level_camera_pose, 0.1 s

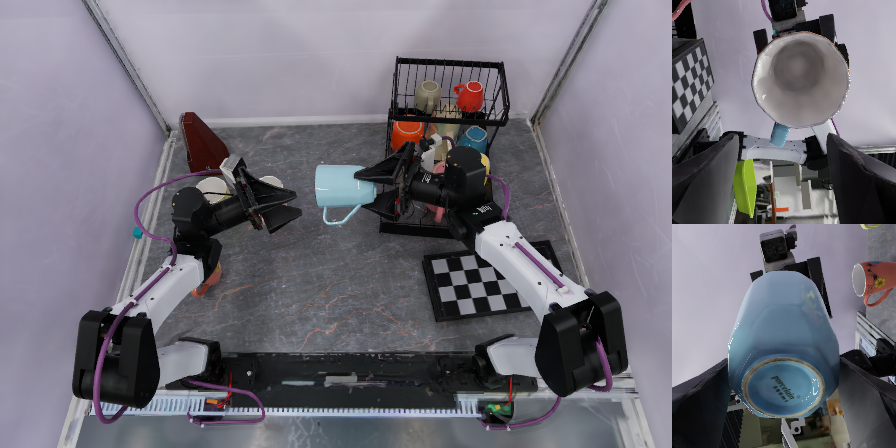R 23 652 448, -91 13 40, 8 99 -14, 76. L -119 677 433, 91 -4 42, -2 -100 -6, 65. Camera 965, -4 87 49, 100 5 0
R506663362409513540508599486076 L470669358591496542498400494065

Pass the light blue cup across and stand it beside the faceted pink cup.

R505660360408508537505599490035 L470668359590495542498400493065
